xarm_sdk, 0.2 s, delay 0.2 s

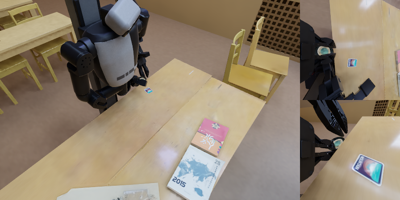R -93 280 -31, -18 63 -75, 21 -72 -66, 6. L -53 325 34, 47 -6 -88, -12 -99 1, 20. Camera 720 -579 1017, -43 53 -73, 78 63 0
right.set_servo_cartesian([-93.1, 280.4, -30.6, -138.8, -0.2, 16.0])
right.set_gripper_position(59)
left.set_servo_cartesian([-52.7, 324.8, 33.6, 179.6, -28.3, -6.7])
left.set_gripper_position(188)

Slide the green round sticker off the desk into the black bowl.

right.set_servo_cartesian([-93.0, 271.6, -32.1, -138.9, -0.2, 16.0])
right.set_gripper_position(0)
left.set_servo_cartesian([-43.3, 317.7, 34.7, 179.5, -28.7, -7.1])
left.set_gripper_position(184)
